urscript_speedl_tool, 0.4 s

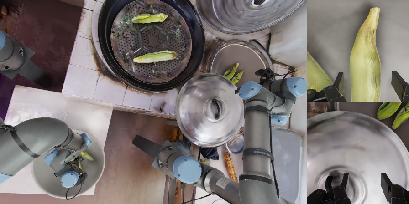R 762 829 114, 4 100 4, 99 -4 -10, 49. L -93 1321 -298, -2 100 4, -79 1 -61, 71. Camera 1030, 31 95 6, 95 -31 0

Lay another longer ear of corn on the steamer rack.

speedl(in_tool([-0.168, -0.147, -0.015, -0.03, 0.01, -0.75]), a=5) # right
rq_move(113) # right
speedl(in_tool([-0.001, 0.000, 0.012, 0.00, 0.00, 0.00]), a=5) # left
rq_move(49) # left
